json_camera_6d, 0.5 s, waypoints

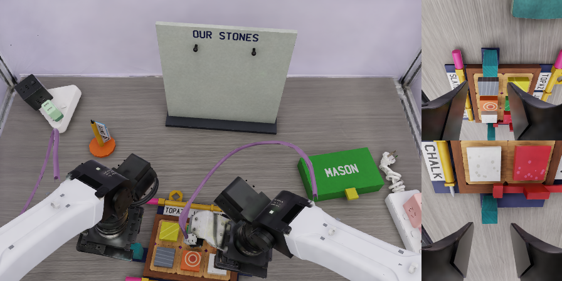R 76 236 778, -28 48 83, 13 -84 53, 47. L -167 207 782, -21 51 84, 14 -83 54, 49. Camera 861, 1 -54 -84
{"right": {"position": [0.076, 0.236, 0.778], "rotation": [-0.952, -0.257, -0.170, 0.133, -0.840, 0.526], "gripper": 0.047}, "left": {"position": [-0.167, 0.207, 0.782], "rotation": [-0.968, -0.228, -0.102, 0.138, -0.830, 0.540], "gripper": 0.049}}

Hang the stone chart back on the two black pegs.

{"right": {"position": [0.076, 0.236, 0.778], "rotation": [-0.951, -0.257, -0.170, 0.133, -0.840, 0.526], "gripper": 0.048}, "left": {"position": [-0.165, 0.210, 0.792], "rotation": [-0.969, -0.218, -0.119, 0.122, -0.836, 0.535], "gripper": 0.048}}
